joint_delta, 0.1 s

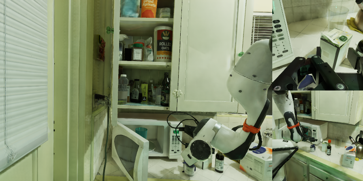R joints 11 -7 -15 -157 -121 128 -28, 487 -161 161, 62 -70 -35, -75 -66 0, 53. Camera -86 509 516, 91 -42 -5, -41 -91 4

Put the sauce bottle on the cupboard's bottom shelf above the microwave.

R451406463464580519397501
